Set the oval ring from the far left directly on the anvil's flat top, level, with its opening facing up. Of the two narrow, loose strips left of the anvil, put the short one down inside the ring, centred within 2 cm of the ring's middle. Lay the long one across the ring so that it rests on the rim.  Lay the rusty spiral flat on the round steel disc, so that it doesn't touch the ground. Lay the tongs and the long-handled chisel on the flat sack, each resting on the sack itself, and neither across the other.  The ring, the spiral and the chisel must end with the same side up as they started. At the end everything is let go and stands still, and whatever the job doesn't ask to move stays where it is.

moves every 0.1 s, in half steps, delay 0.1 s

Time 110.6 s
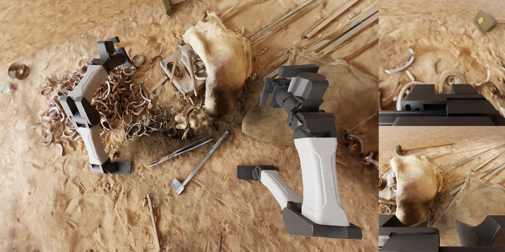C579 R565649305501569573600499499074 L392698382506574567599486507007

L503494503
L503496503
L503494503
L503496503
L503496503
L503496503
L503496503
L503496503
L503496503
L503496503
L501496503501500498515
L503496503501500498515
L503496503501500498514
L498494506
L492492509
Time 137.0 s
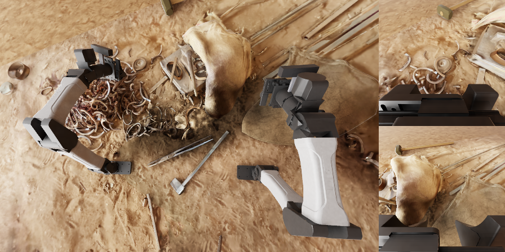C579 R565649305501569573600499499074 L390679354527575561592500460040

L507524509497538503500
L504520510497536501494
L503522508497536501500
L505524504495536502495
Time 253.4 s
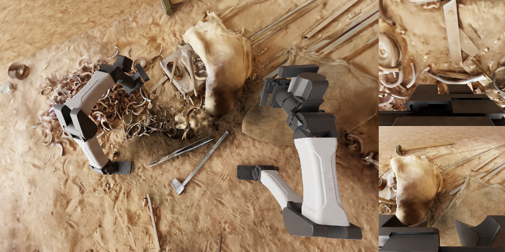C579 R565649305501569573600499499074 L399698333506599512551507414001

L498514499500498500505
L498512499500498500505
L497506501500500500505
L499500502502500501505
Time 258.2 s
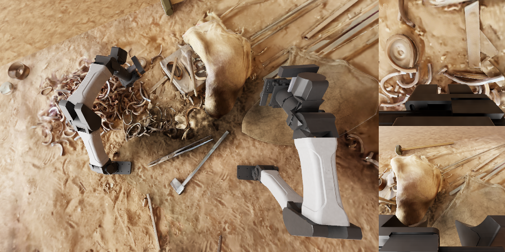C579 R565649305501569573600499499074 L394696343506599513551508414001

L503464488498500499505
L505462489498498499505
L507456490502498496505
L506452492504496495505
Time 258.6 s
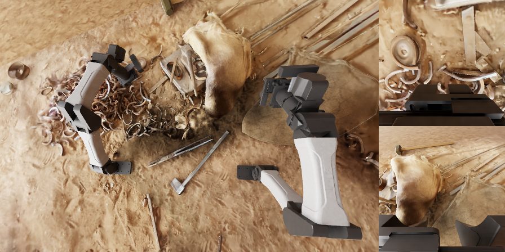C579 R565649305501569573600499499074 L394692343506599512550508414001

L507450490507492490505
L510438491510488487505
L511426494515484480505
L511414494518480477505
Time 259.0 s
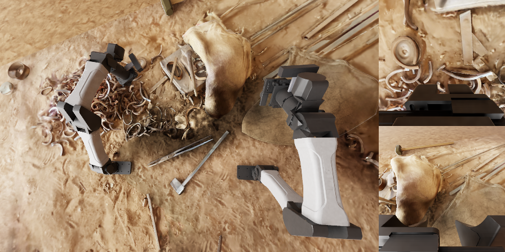C579 R565649305501569573600499499074 L394690342508599512552506415001

L509414493518480477505
L511424494517480479505
L512448497513486484505
L510468498510490487505
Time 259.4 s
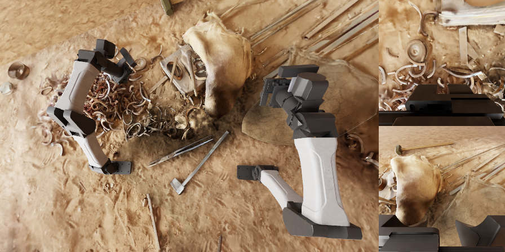C579 R565649305501569573600499499074 L395681341514597519558507419001

L509476499508492491505
L507478499508492492505
L506472502509494493505
L506472502509494493505
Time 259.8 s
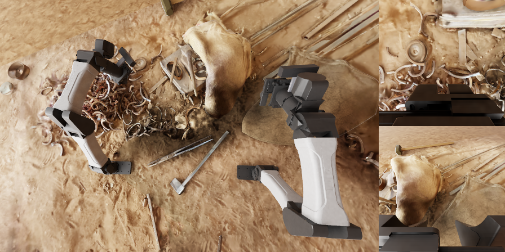C579 R565649305501569573600499499074 L395681341516597519560506420001

L504474502509496495505
L503478503508496497505
L501490503505498498505
L502502501500500500505
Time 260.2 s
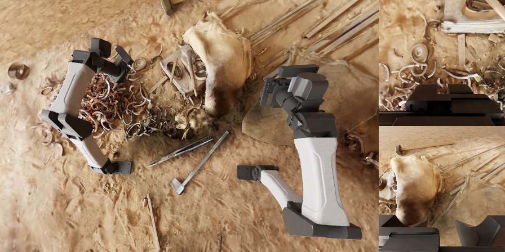C579 R565649305501569573600499499074 L396677341517596523562508422001

L499508497497500501505
L499508497497500501505
L499508497497500501505
L499508497497500501505
L498506499497500501505
L498506499497500501505
L498506499497500501505
L498506499497500501505
L498506499497500501505
L498506499497500501505
L498506499497500501505
L500506500497500501505
L500506500497500501505
L501504498497500501505
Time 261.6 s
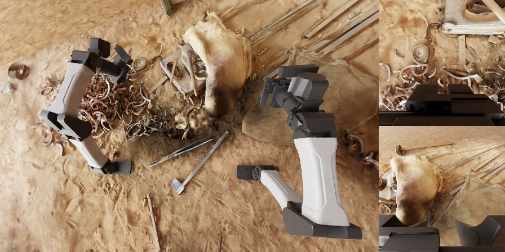C579 R565649305501569573600499499074 L396676341518595524562508422001

L500502500500500500505
L500498500500500500505
L501498503502500501505
L502496501502500501505
R485502489499492497500 L500482500503496497507
R469506480496484494500 L501466498504490495507
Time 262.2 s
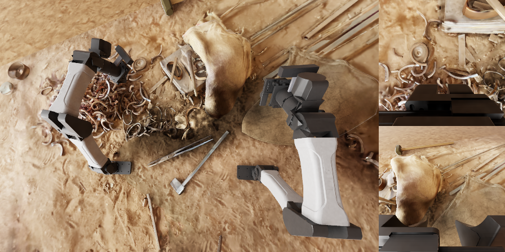C579 R565649305501569573600499499074 L396677341517596523562507422002

R450510464493472491500 L500450496506486492508
R435514449491462485500 L500438496507482490505
R433520437487458484500 L498432488507480490509
R435522433486456481500 L498426484507478488505
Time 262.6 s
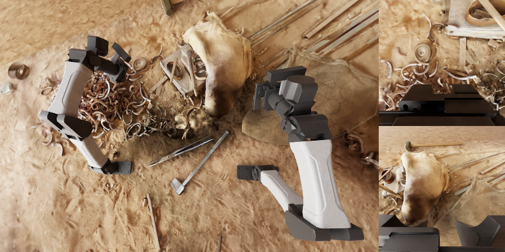C579 R557649302493569572599496513074 L396673342518595525567507426011

R437526434484458480500 L498424475507478488510
R437528432484456480500 L495416470510476487506
R440526431485458479500 L491408464513476484512
R446526434486460477500 L489408459515476485508
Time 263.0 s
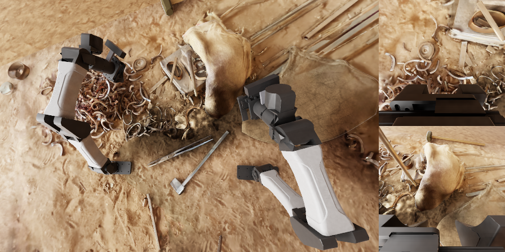C579 R544651294481574565592491537074 L395668340518594528575505434023

R446524434488460477500 L485422448513476484514
R449524435488460477500 L486440446511476485507
R452524439489460476500 L485452448511476485513
R451524440489462476500 L486454455513476486507
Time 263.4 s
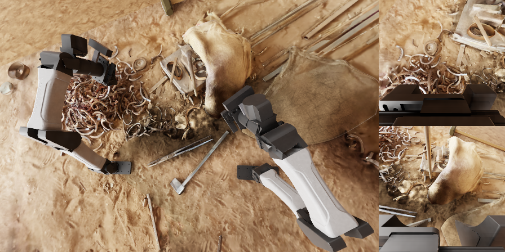C579 R532653285472578555580487559074 L392658332519592533583503444039

R450524444489462476500 L488456462514478487511
R447524450489462476500 L491458470516482487505
R448518454490460476500 L496468483515488489500
R444510457492460477500 L500476494512494492500
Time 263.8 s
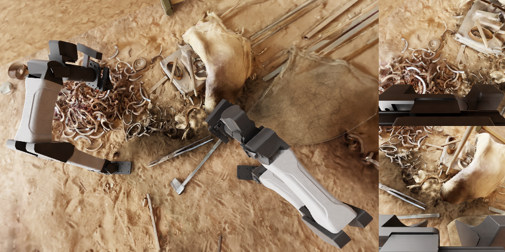C579 R521658275468585543563485576074 L389653325519591537589501454050

R442506458493460480500 L504484500509498493500
R439508459493460480500 L506486502509498495500
R441512460493458480500 L504486500509500495500
R439514459493458480500 L504486502509500495500
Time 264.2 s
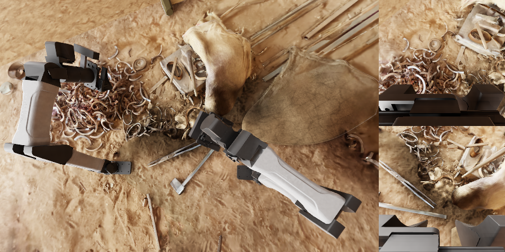C579 R510660268467589532543485589074 L389652325519590539589500455050

R437516458493456480495 L503486499508500497500
R435516458493456482495 L503486499508500497500
R434518457490456483495 L503490499
R433520459490454483500 L500498500
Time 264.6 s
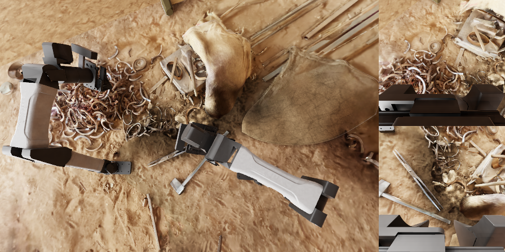C579 R499663262470593522522484596067 L389651325521588542590500455050

R431522458487452484494
R430524455487452484500 L500506500
R430528455487452484492 L498506499
R430530455485452483500 L498506499
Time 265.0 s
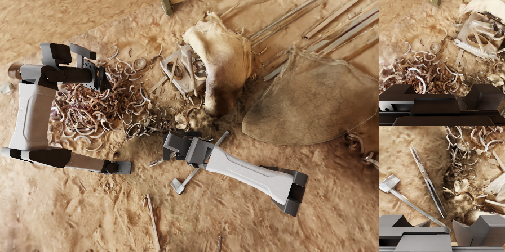C579 R487667256474596512499488599059 L389650325522587543590500455050

R431532458485450483491 L500506500
R432532460485450483500 L500504500
R443538461487456486494
R456540464488462486500
